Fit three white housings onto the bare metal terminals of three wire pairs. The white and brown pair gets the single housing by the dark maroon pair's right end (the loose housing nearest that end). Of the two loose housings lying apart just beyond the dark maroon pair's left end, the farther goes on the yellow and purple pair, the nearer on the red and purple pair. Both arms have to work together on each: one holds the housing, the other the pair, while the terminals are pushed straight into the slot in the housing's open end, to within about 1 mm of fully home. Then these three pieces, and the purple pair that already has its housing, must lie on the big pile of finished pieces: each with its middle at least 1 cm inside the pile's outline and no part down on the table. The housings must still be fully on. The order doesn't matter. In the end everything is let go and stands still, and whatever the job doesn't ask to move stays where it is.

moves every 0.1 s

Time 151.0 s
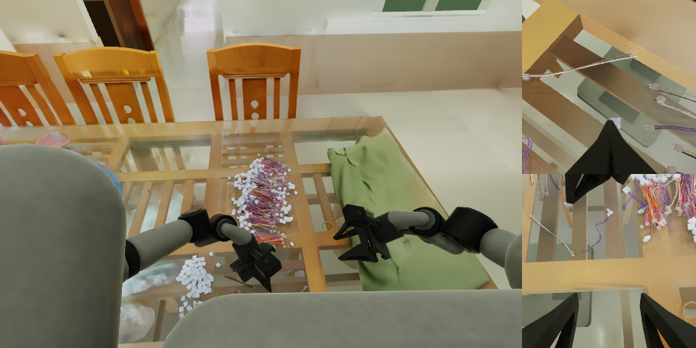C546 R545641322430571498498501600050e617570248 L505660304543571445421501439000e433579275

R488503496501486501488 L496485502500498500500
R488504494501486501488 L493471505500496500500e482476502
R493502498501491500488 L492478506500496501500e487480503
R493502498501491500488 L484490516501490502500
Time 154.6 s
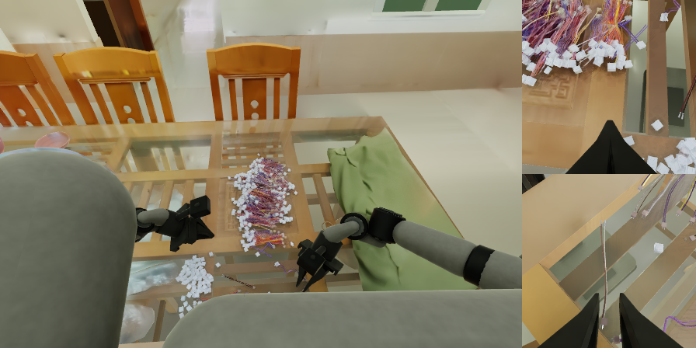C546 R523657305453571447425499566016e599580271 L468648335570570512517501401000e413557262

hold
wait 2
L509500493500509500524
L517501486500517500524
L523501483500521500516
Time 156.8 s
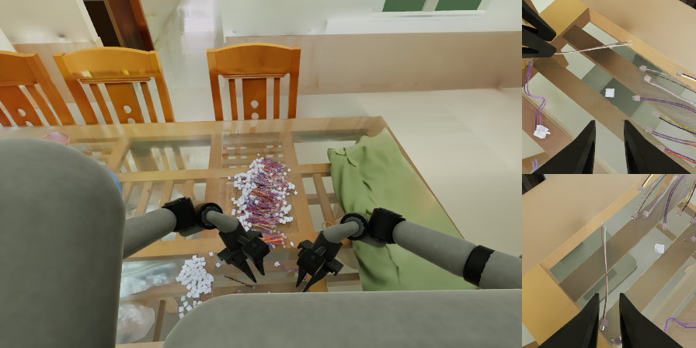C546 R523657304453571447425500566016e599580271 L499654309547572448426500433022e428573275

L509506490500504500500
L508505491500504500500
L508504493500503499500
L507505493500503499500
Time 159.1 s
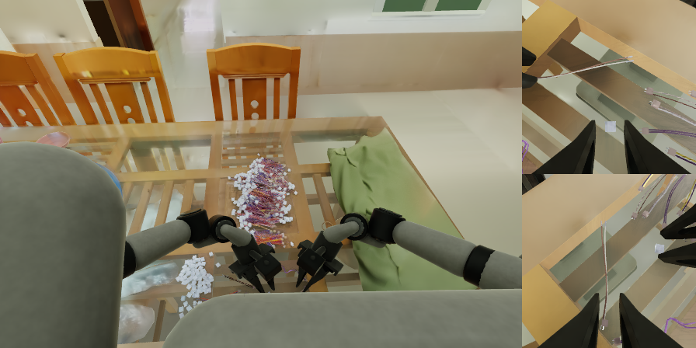C546 R523657304453571447425500566016e599580271 L504660303543572445421500438022e431578274

L501503500
hold
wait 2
L500500501
L500501500
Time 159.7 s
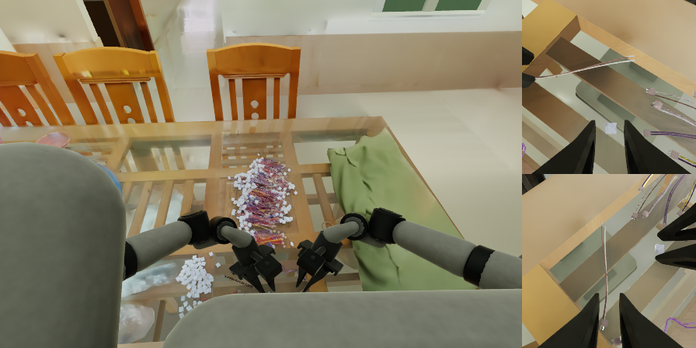C546 R523657304453571447425500566016e599580271 L505661303543571445422500438022e432578274

L500500499500500499494
L500500500500500500494
L500500500500500500489
L500499500500500500491
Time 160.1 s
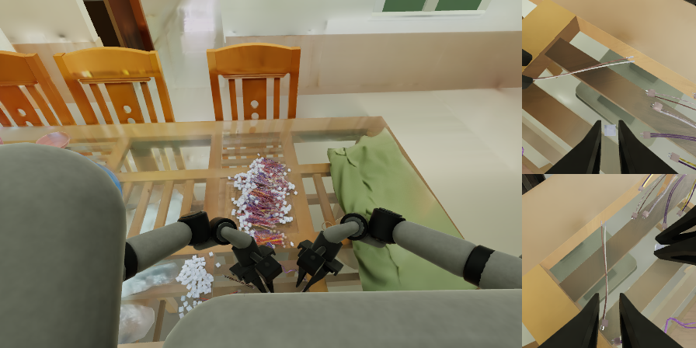C546 R523657304453571447425500566016e599580271 L505661302544571445422500438010e432578274

L500499500500500500492
L500499500500500500495
L500499500500500500495
L500499500500500500495
L500499500500500500504
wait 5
L496483503500497500500
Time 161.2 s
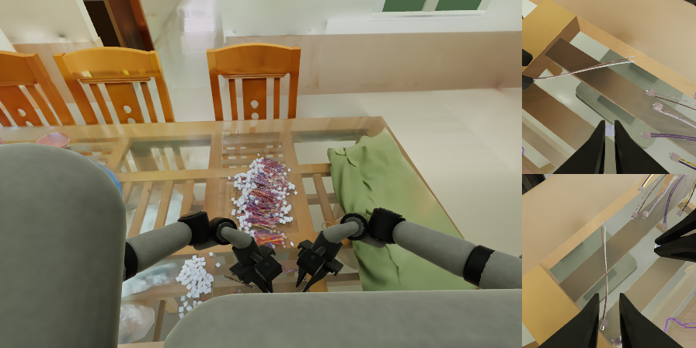C546 R523657304453571447425500566016e599580271 L505660302544571445422500437007e431577274

L493467507500495500500
L482474514500489500500
L472490523500482502500
L469498523500479502500
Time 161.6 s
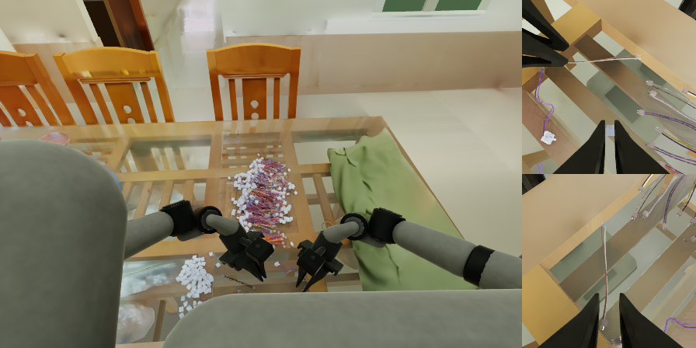C546 R523657304453571447425500566016e599580271 L499652309554571454435501424007e424571272

L471499519499479501500
L474497519500480500500
L473497521500480501500
L472497521499480501500
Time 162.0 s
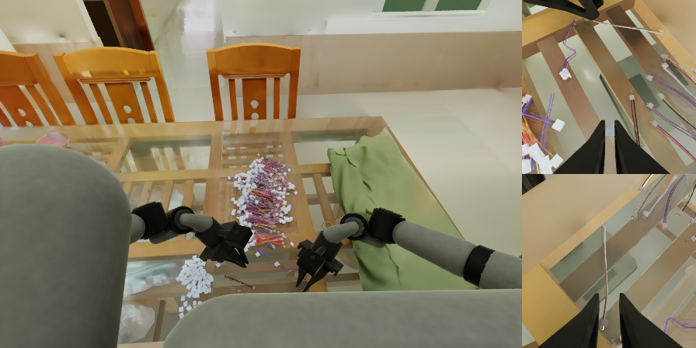C546 R523657304453571447425500566016e599580271 L489651318564571471459501409007e419565268

L473497521499480500500
L473497521500480500500
L473498520500479501500
L483498511500488501500
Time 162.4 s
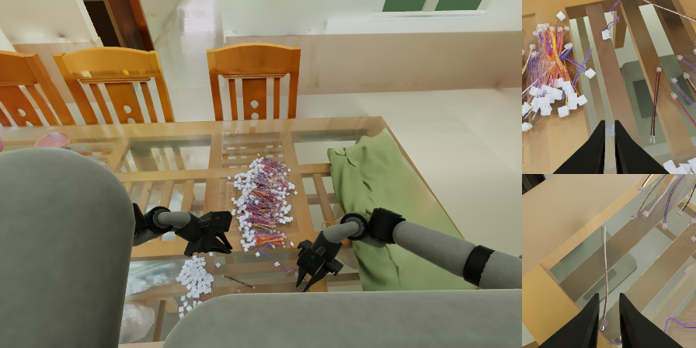C546 R523657304453571447425500566016e599580271 L479650326570571490485501401007e415561265

L485498510500490501500
L486497513500488500500
L483497514500487500500
L488498507500493500500
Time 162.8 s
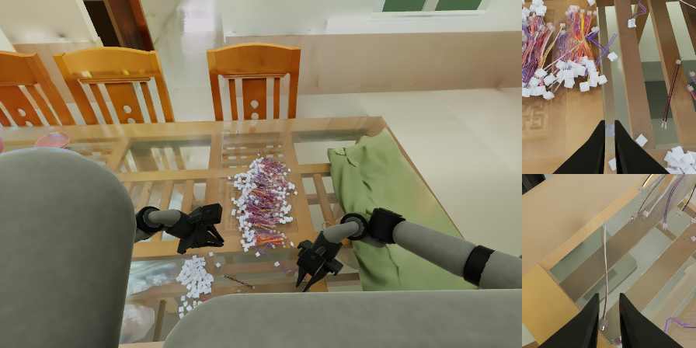C546 R523657304453571447425500566016e599580271 L474649330571571500499501400007e414559264

L491499505499494500500
L491499507499493500500
L489498508500493501500
L490498507500494501500
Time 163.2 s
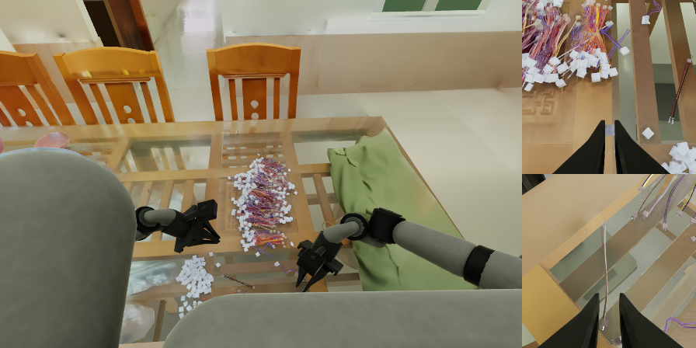C546 R523657304453571447425500566016e599580271 L472649332570571505507500400007e413559263

L491499506500495501500
L493498506500495500500
L492498506500494500500
L492499504500495500500
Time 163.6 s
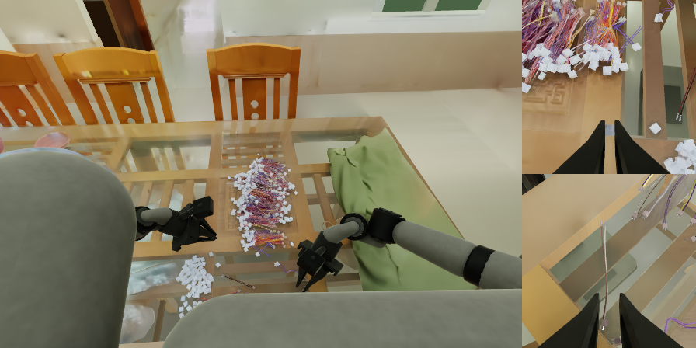C546 R523657304453571447425500566016e599580271 L470649334570571509513500401007e413558263

L495499502
L497499501
L498499501
L498499501
L498498501
L498499501
L498499501
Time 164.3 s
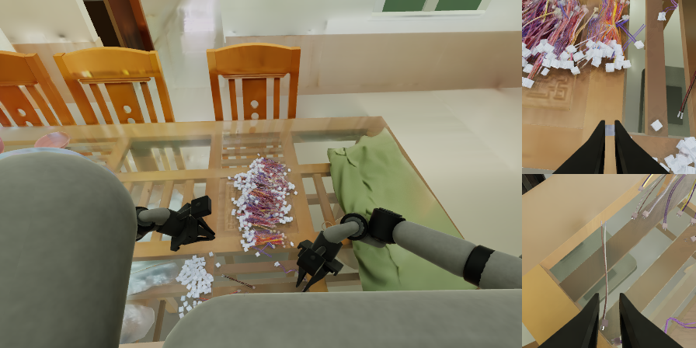C546 R523657304453571447425500566016e599580271 L469649335570571511515500401007e413558262

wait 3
R498502498
R496504495
R496504495
R497505494500499499500
